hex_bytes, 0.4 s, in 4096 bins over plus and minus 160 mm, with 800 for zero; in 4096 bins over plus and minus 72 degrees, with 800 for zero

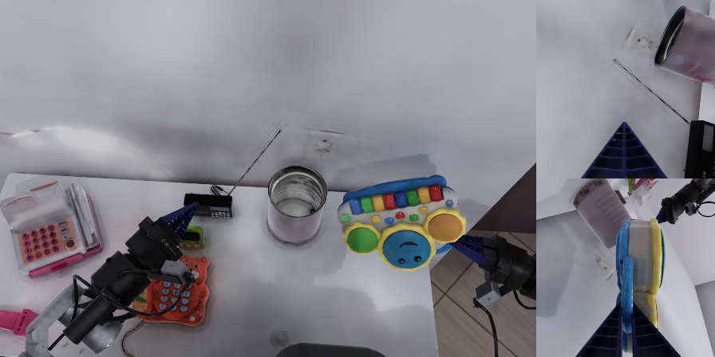R 362 858 344, -92 2 40, -34 -55 -76, 11. L -141 836 402, 69 -6 73, 28 94 -19, 0. Camera 1053, 1 87 49, 100 -1 0

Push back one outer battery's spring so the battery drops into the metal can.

7968848A47707F4AE9FFFA006A59F59259F894CFFF
